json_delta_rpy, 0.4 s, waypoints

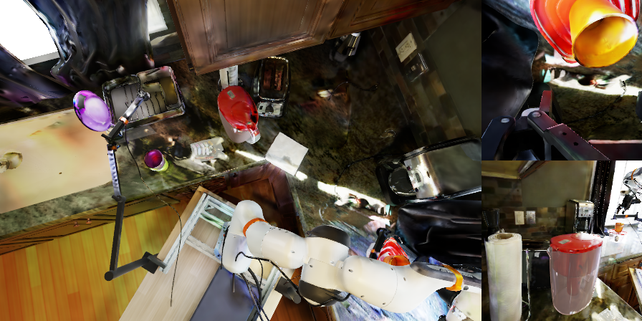R 223 -615 264, 30 31 -90, -50 85 12, 77. Camera 37 39 1354, 18 10 -98, 50 -86 1

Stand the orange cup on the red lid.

{"arm": {"position": {"x": 1.7, "y": -2.2, "z": 0.7}, "rotation": {"roll": 0.6, "pitch": 0.4, "yaw": -0.5}, "grip": 1.00}}
